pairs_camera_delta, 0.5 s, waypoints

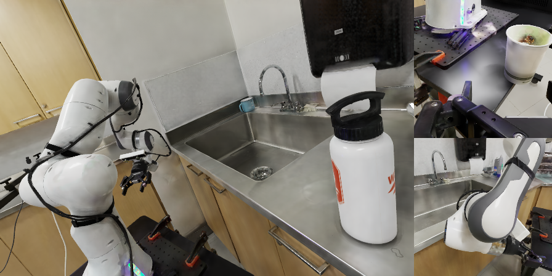R -343 254 920, 1 67 -75, -96 22 19, 88. Camera 400, -32 -90 -31

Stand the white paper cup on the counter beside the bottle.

position x=-34 y=+4 z=-25 rotation rx=+1.6 ry=+10.3 rz=+1.0 grip=-1
